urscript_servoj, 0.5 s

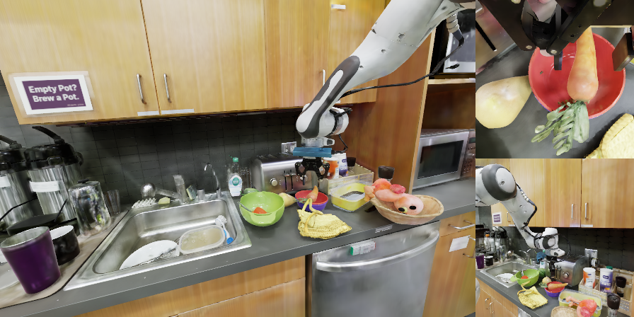R joints 13 19 -15 -119 7 138 48, 586 -22 121, 1 1 -100, -83 -56 -1, 56. Camera 80 537 409, 90 -38 -21, -40 -91 -8
servoj([0.2219, 0.3286, -0.2700, -2.0815, 0.1150, 2.4114, 0.8441])
rq_move(91)

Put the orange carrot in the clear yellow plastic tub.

servoj([0.2291, 0.3346, -0.2804, -2.0684, 0.1044, 2.3910, 0.8853])
rq_move(90)
